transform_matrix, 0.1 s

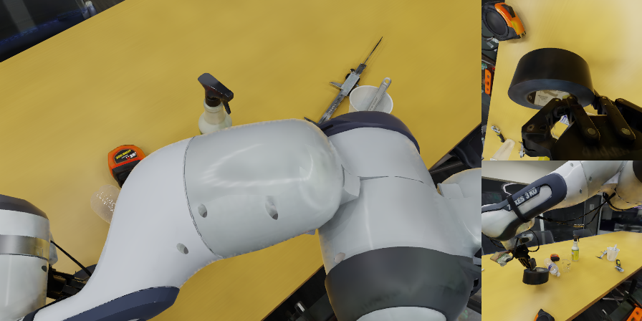R 443 458 101, -4 -30 -95, 82 53 -20, 31. Camera 128 352 829, 41 -31 -86, -60 -80 0
matrix: -0.567 0.823 -0.036 0.443 0.793 0.533 -0.296 0.458 -0.225 -0.197 -0.954 0.101; gripper: 0.031

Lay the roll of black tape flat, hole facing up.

matrix: -0.450 0.881 0.144 0.438 0.757 0.462 -0.462 0.453 -0.473 -0.099 -0.875 0.082; gripper: 0.000
